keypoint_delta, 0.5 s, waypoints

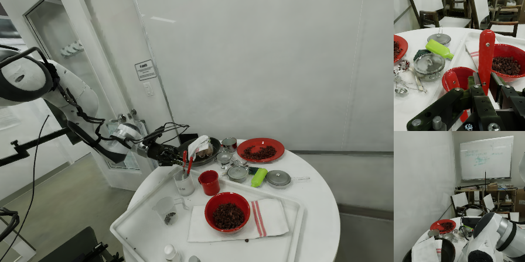R -160 385 596, 85 38 -37, -39 -2 -92, 14. Camera 566, -10 39 92, 97 24 0

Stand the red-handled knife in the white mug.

R495522506495499485505501512
